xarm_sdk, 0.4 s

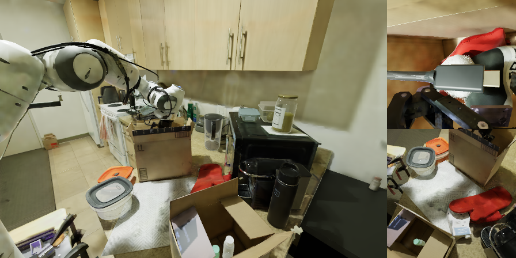R 632 299 203, -23 32 -92, 74 -56 -38, 88. Camera 187 -458 611, 65 67 -36, 72 -70 0
arm.set_servo_cartesian([632.2, 299.1, 203.3, -157.7, -6.3, 50.3])
arm.set_gripper_position(850)

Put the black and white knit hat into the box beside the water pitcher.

arm.set_servo_cartesian([631.4, 299.3, 262.2, -157.7, -6.3, 50.3])
